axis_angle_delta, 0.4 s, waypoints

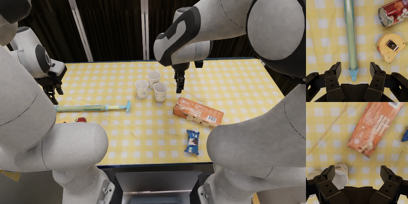R 404 -85 162, 0 0 -100, -100 -6 0, 85. L 352 469 114, -1 0 -100, -100 0 1, 55. Camera -196 -2 739, 65 3 -76, 4 -100 -1

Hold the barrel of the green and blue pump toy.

right position: 0.0 0.0 0.0; rotation: 0.35 0.36 -0.86 0.1; gripper: 8.5
left position: 0.2 0.0 -0.9; rotation: -0.14 0.05 0.99 0.5; gripper: 5.5
